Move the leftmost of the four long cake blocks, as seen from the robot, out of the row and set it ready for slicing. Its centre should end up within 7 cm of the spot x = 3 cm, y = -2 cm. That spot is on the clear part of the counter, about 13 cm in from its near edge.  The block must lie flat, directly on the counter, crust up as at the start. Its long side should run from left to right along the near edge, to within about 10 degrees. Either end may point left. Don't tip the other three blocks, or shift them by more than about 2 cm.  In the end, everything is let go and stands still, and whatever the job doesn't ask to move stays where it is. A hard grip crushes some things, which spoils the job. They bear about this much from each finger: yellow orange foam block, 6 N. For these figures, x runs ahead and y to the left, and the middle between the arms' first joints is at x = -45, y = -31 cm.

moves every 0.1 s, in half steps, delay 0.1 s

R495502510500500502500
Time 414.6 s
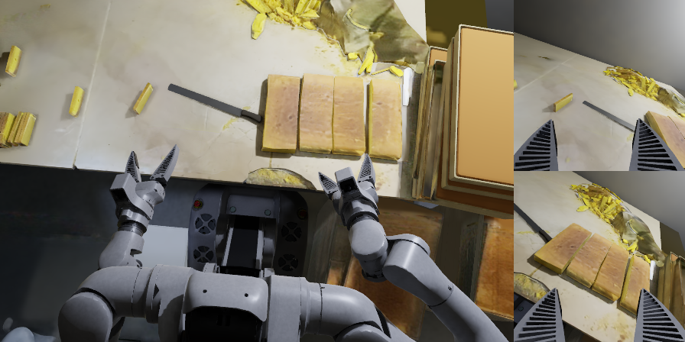C573 R564756340501567574589466530119e610722224 L433763352509541591595470504119e410724188

R490502521500500506500
R480502548501498512500
R467504567499496518500e522464546
R457506592498498522500e530444576
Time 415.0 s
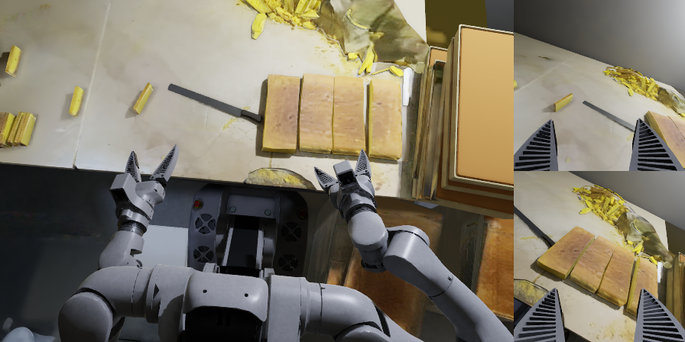C573 R560758349494567574591473531119e612719230 L433763352509541591595470504119e410724188

R448520603494498525500
R449516609494500523500
R451512610494504521500
R450516602492504519500
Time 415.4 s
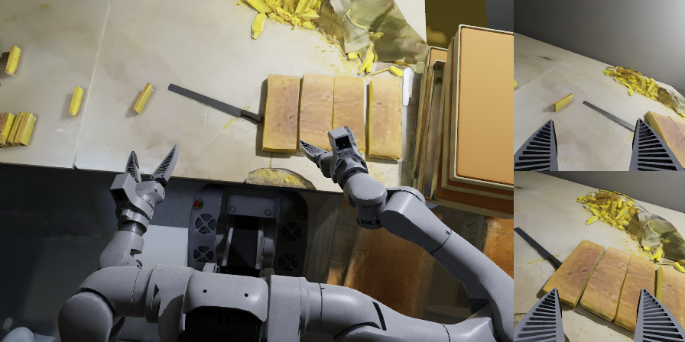C573 R551765364484570570594490532119e616711244 L433763352509541591595470504119e410724188

R453494632496508520500e471600659
R447488661494514523500e443630683
R420492675490512527500e421634707
R387496684488510527500e403618729
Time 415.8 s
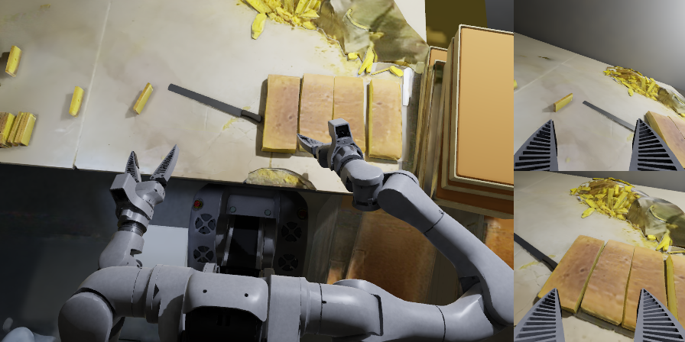C573 R553774374484573566597501522119e612721258 L433763352509541591595470504119e410724188

R363498684488506523500e391590738
R356500677487506517500e385556730
R367500662489506509500e397510709
R397500637490512501500e428452675
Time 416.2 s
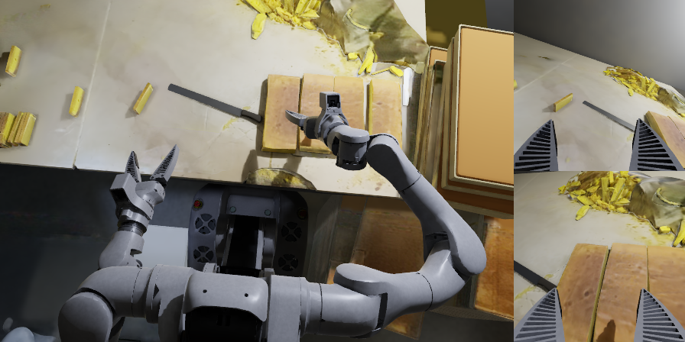C573 R538784395481579558598514514119e601731281 L433763352509541591595470504119e410724188

R437494616496518496500e457416636
R474498598501524488500e469392613
R487500587502524482500
R492490571506520481500e457386590
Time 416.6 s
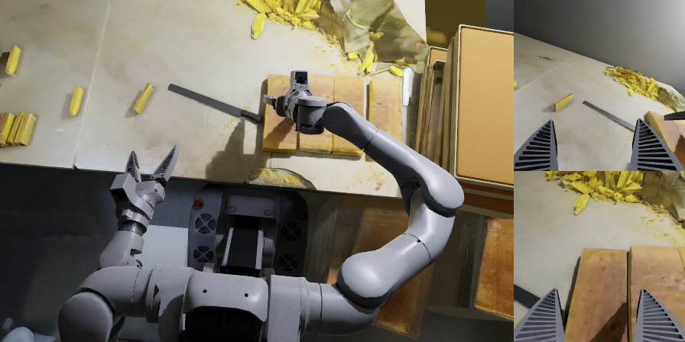C573 R529794407494584553600507501119e592719305 L433763352509541591595470504119e410724188

R491474559511514485500e459406568
R489464541509506493500
R490474521
R499494506
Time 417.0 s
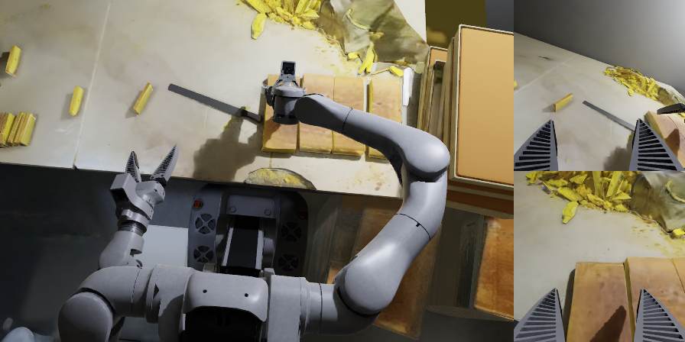C573 R528790414503582557600500495119e587706315 L433763352509541591595470504119e410724188

hold
hold
hold
hold
R501500510500500502460
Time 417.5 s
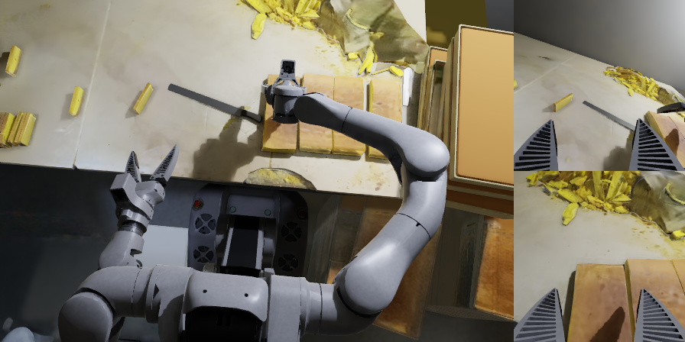C573 R528790414503582557600500495119e586706315 L433763352509541591595470504119e410724188

R502500522500500502460
R506500548500500500471
R504500570500500498494e460478529
R506506594e441484537
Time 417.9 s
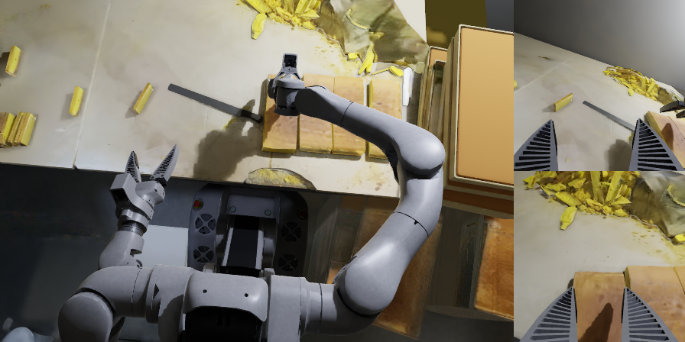C573 R530792421503582557600501494070e583706317 L433763352509541591595470504119e410724188

R505504612
R503522590
R501538566
R499556532
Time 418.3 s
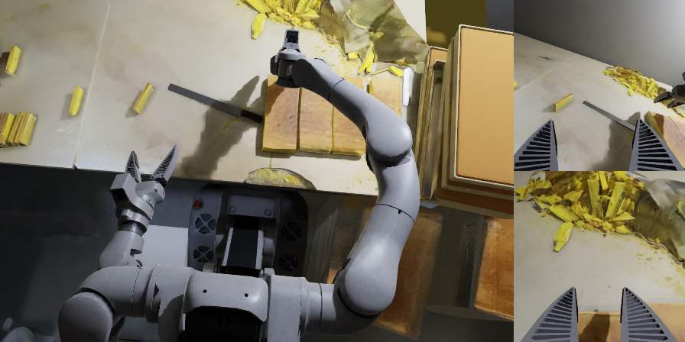C573 R532794443503582558600501494069e568706324 L433763352509541591595470504119e410724188

R497562508
R497558488
R498548478
R497532466
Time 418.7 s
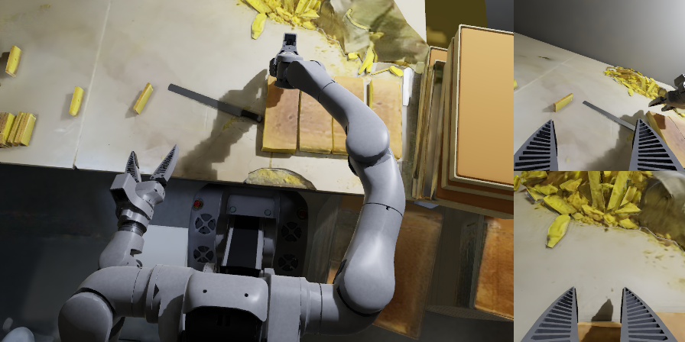C573 R530804443503582557600501494069e564711324 L433763352509541591595470504119e410724188

R502518456
R503508436498500500500e558510477
R502506422496500500500e564510473
R500510408494500500500
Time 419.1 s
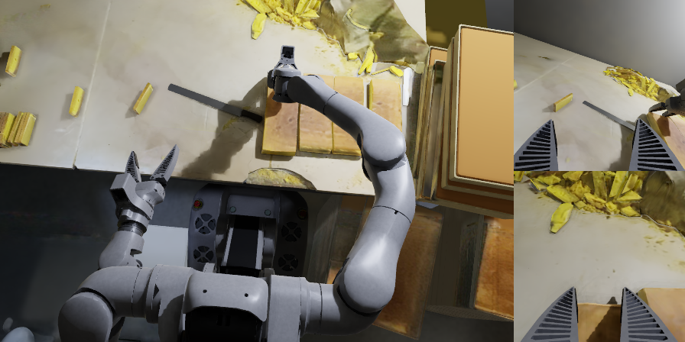C573 R529805432503582557600501494069e573712320 L433763352509541591595470504119e410724188

R498510400492500501500
R496510398492500501500
R496510400492500501500
R496510400492500501500
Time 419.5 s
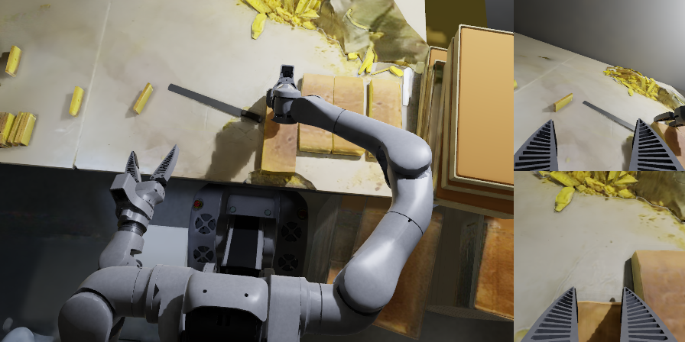C573 R528805413502584554600501495069e583712315 L433763352509541591595470504119e410724188

R496510400492500501500
R497510414494500499500e529480486
R500512428e520464496
R498504448494500500500
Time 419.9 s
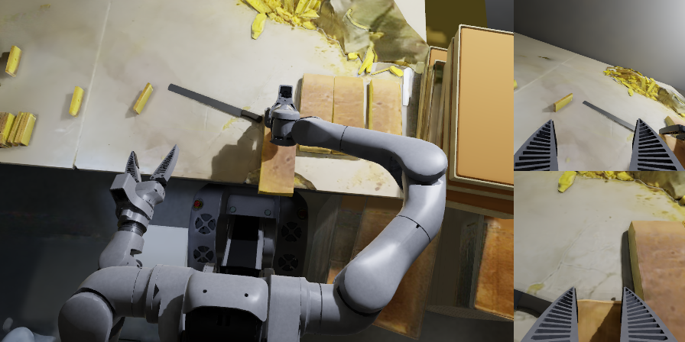C573 R527806397503585552600500494069e589710311 L433763352509541591595470504119e410724188

R497502462
R502502480
R503504490e500486504
R503504494e498488504
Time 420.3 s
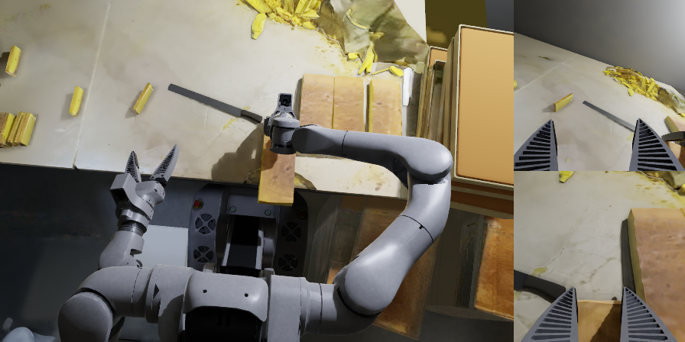C573 R527806393502586550600501494069e591707311 L433763352509541591595470504119e410724188

hold
R498502496
R498502496
hold
R500490500
R500480502
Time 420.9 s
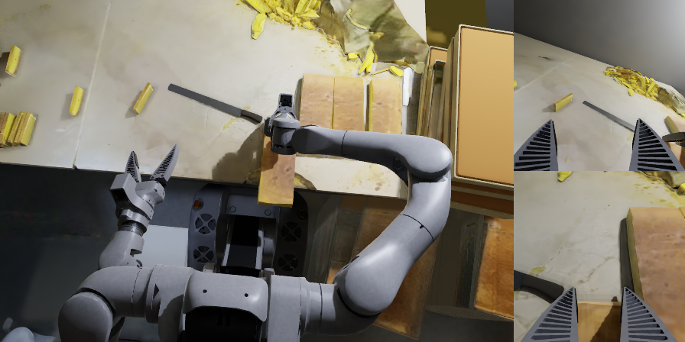C573 R527806392502587550600501494069e592704311 L433763352509541591595470504119e410724188

R506458500500492500500
R510440495502484500500e527432492
R518438476502470500500e551420468
R523432464504458500500
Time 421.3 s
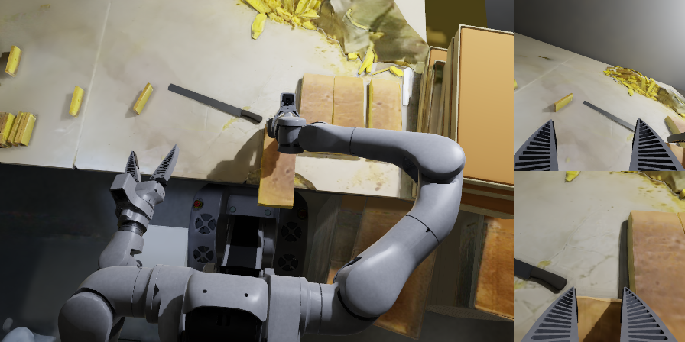C573 R528800389498588548600501504069e596698309 L433763352509541591595470504119e410724188

R532448449504450500538
R535464439502446500538
R537476435502446500520
R537482437502446502500
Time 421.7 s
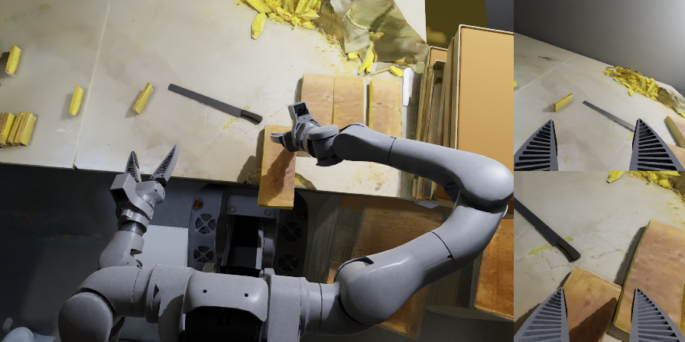C573 R532792377477587544589500546104e609690291 L433763352509541591595470504119e410724188

R535490435500446502500
R535494435500446500500
R533498437500446500500
R529502439500448500500
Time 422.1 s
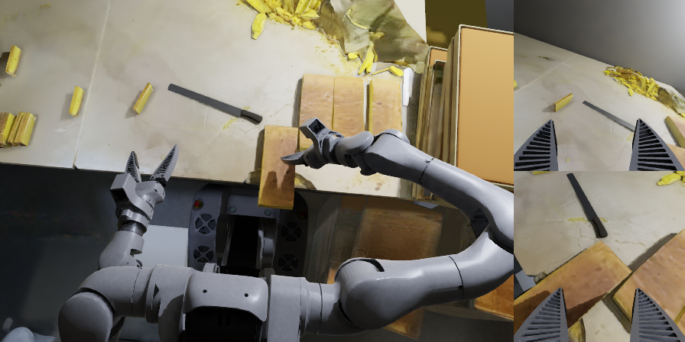C573 R536791364460587530561500579105e616692274 L433763352509541591595470504119e410724188

R525508442500448500500
R521510444500446502500
R520520452500446502500e500524474
R518530456500448502500
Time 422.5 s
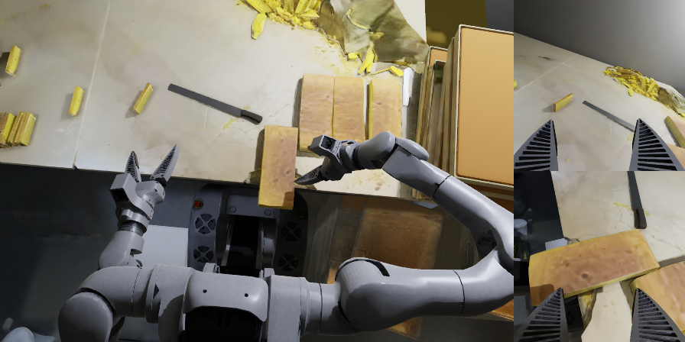C573 R539793354453587515530500596105e617695266 L433763352509541591595470504119e410724188

R510556457496462502500
R504560478498476500500
R499554490500488500500
R494544497
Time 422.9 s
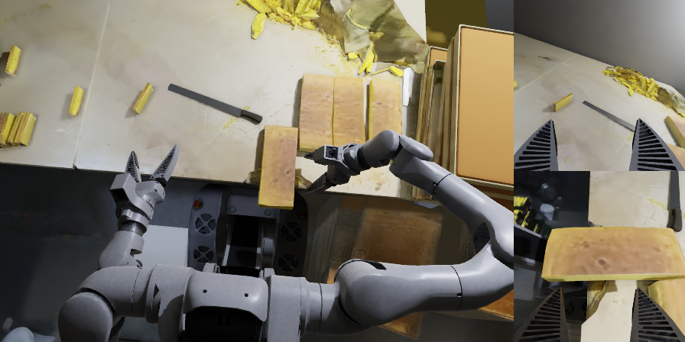C573 R539803348450586503506500600105e617697269 L433763352509541591595470504119e410724188

R482528499
R470516500e495486535
R465508495500504498500e496486522
R466494503502510498500
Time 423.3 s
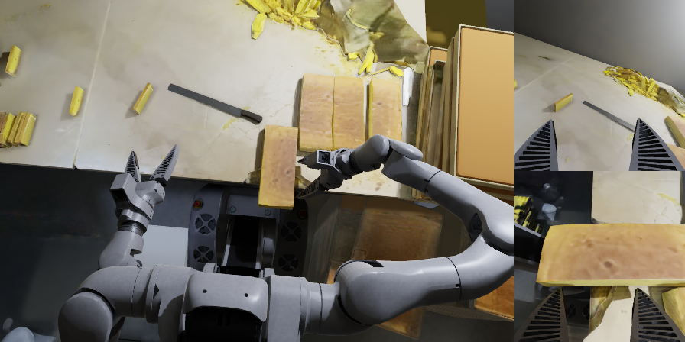C573 R534808347450587503507501600105e616697272 L433763352509541591595470504119e410724188

R451494488500524500500
R438496483502534500500
R430496480502538500500
R424500478500540500500
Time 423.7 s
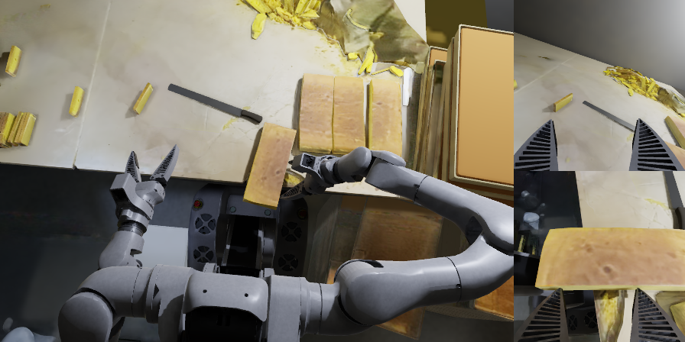C573 R524807346451586513527500596105e616697274 L433763352509541591595470504119e410724188

R422504480500540498500
R420506485500538498500
R417506491498538500500
R411504497498538500500
